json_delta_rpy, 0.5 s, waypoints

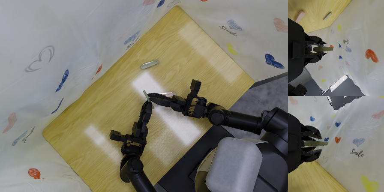R 425 -56 204, 84 47 28, 40 -18 -90, 47. L 411 -33 194, 35 -87 35, -43 18 88, 25. Camera 359 62 1412, 7 -9 -99, -76 -65 0

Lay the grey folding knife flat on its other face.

{"right": {"position": {"x": 4.6, "y": 5.8, "z": 1.7}, "rotation": {"roll": 0.0, "pitch": -0.1, "yaw": 0.3}, "grip": 0.50}, "left": {"rotation": {"roll": 0.1, "pitch": 0.0, "yaw": 0.0}, "grip": 0.03}}
